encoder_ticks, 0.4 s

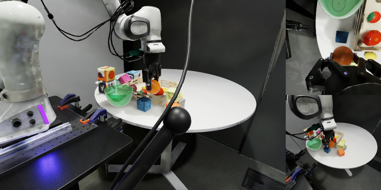R joints 9 17 -26 -138 9 153 56, 472 -168 131, -1 -7 -100, 98 20 -2, 67. Camera -168 -680 437, 69 62 -39, 67 -74 0
2156,2242,1751,477,2155,3788,2681,67

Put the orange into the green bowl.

2263,2170,1715,396,2047,3820,2856,27
